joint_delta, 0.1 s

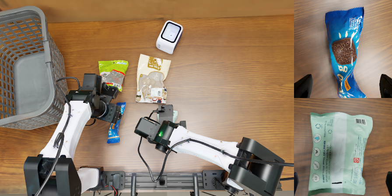R joints 62 97 57 -48 21 61, 196 -21 59, 37 -11 -92, 1 -99 13, 99. L joints -3 83 52 -54 11 13, 248 203 84, 7 -20 -98, -29 -94 17, 73. Camera 33 34 904, 33 3 -95, -1 -100 -3

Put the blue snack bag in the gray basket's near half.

R497483517494497497499 L500500500500500500499
